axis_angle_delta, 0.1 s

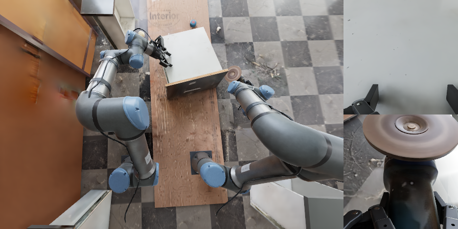R 589 -606 151, 82 -25 -51, 33 -52 79, 57. L 751 -62 221, -5 -77 -64, -99 -5 13, 88. Camera 267 -24 975, 11 -3 -99, -5 -100 2

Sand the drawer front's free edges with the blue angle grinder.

right position: -0.8 -0.9 -3.4; rotation: 0.94 -0.09 -0.33 18.4; gripper: 1.6
left position: -0.2 0.0 -0.4; rotation: 0.51 0.82 -0.27 0.5; gripper: 8.7
